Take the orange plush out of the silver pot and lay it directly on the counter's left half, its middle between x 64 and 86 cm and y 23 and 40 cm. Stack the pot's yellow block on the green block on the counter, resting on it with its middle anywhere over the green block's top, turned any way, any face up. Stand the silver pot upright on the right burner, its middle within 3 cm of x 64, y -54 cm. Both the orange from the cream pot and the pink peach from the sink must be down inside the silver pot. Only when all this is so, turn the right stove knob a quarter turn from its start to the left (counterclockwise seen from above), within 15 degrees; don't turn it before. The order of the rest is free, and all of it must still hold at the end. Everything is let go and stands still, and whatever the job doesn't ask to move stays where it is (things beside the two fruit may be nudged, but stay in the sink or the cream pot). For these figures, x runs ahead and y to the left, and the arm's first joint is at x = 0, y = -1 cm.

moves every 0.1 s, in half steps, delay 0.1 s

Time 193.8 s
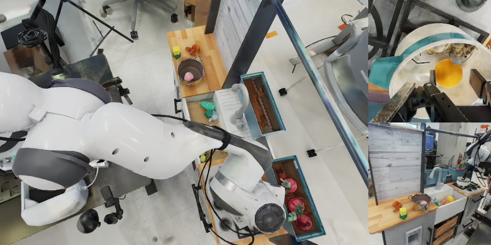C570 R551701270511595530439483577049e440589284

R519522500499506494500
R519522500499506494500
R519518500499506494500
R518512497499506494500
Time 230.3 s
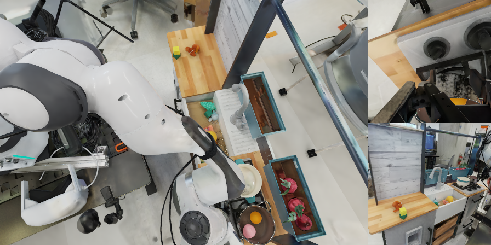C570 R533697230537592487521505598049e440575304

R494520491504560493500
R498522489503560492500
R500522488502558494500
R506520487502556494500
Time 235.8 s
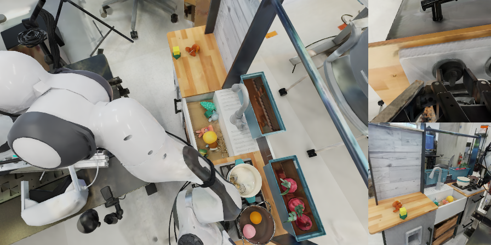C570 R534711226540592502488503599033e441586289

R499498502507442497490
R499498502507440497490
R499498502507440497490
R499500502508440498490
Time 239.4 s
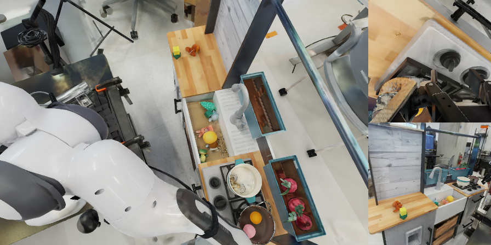C570 R532700222527591532423501564046e438584272

R488494500
R492498497
R496502495
R502504497
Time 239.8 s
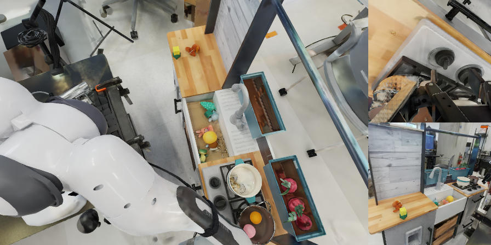C570 R530699222527591532423500564046e438582273

R504504498
R506502499
R506502499
R506502499
R506502499
R506502499
R506502499
R506502499
R506502499
R506504499
R504504498
R503504499
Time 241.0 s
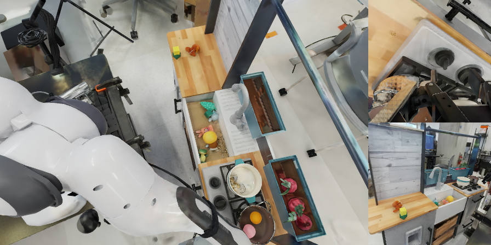C570 R530699222527591532423500564046e438582273

R501506498
R501504498
R501504498
hold
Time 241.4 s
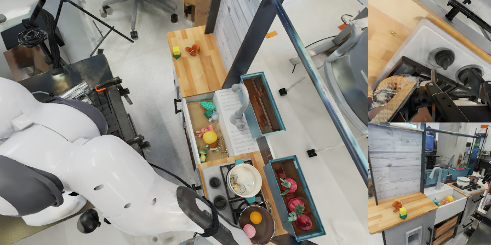C570 R530700222527591532423500564046e438583273

R500500496
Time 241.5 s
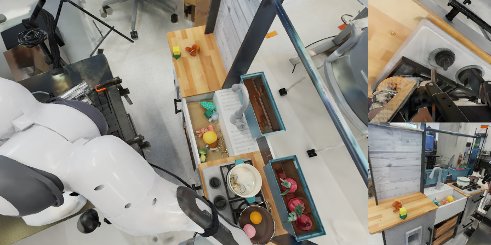C570 R530700222527591532423500564046e438583273

done
